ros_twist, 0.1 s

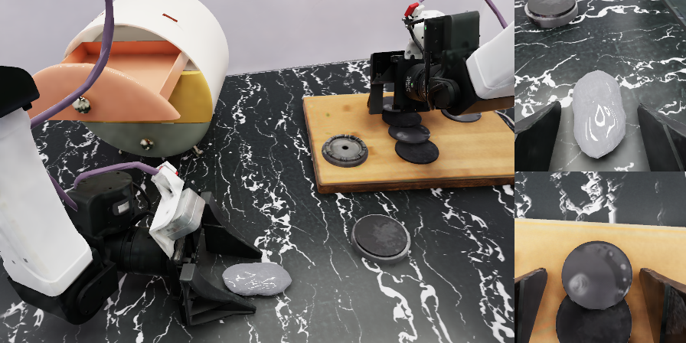R 528 -292 46, 90 -2 -43, -3 -100 -1, 88. L 207 16 17, -18 -98 -10, -98 18 2, 74. Camera -49 4 433, 73 -3 -68, -10 -99 -6

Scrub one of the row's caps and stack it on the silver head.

right_twist: {linear: {x: -0.004, y: -0.001, z: -0.001}, angular: {x: 0.03, y: -0.01, z: 0.02}}
right_gripper: {position: 0.088}
left_twist: {linear: {x: 0.000, y: 0.000, z: 0.000}, angular: {x: 0.00, y: 0.00, z: 0.00}}
left_gripper: {position: 0.074}
